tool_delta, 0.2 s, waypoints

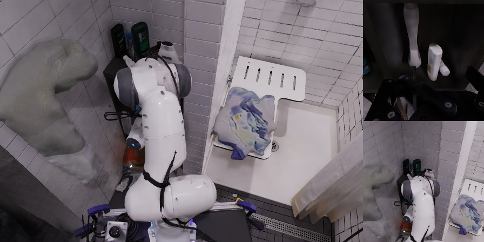R -99 1080 868, 30 41 86, 94 0 -33, 85. Camera 1054, 0 80 60, 100 0 0

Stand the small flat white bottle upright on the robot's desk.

R500501520502500499490
